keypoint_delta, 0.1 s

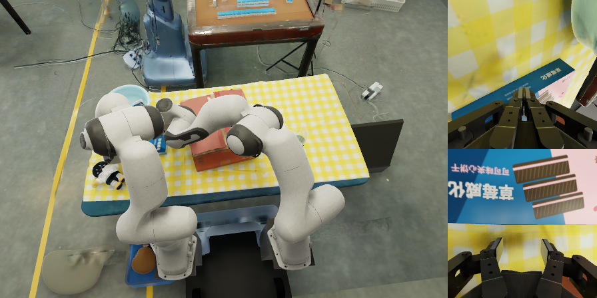R -284 1148 702, -9 98 15, -1 -15 99, 51. L -432 1142 695, 52 70 49, 2 -58 82, 1. Camera 1192, -1 88 48, 100 1 0

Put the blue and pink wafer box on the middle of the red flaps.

R489510506500502501501498509 L492519510498502500498497507
